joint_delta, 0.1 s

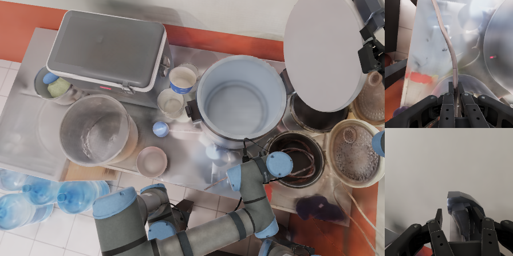R joints 78 -80 76 -178 -46 5, 699 -126 735, 85 53 3, 53 -84 -8, 52. L joints 33 -89 107 -108 -90 -165, 369 -30 217, 0 -1 -100, 96 29 0, 9. Camera 278 159 1224, 19 13 -97, 25 -96 -8

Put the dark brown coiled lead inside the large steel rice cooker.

L507453462522487506492
